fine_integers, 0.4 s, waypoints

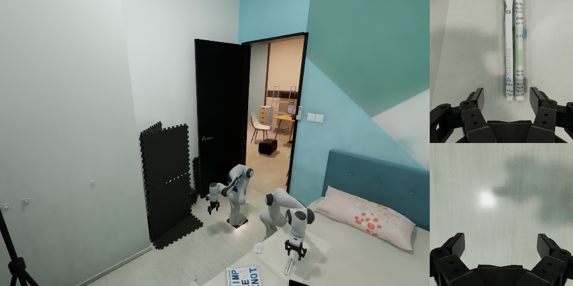R 333 -251 310, -1 -1 -100, -100 0 1, 85. L 407 674 513, 0 -1 -100, 26 -96 1, 55. Camera 1517 1146 1653, -62 -72 -30, -76 65 0
33311,-25141,31026,22068,-22119,31,8490,40692,67420,51260,31061,4170,-31,5495

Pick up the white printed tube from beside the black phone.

33312,-25141,31026,22068,-22119,31,8490,41863,66527,48496,31121,4020,-105,5500
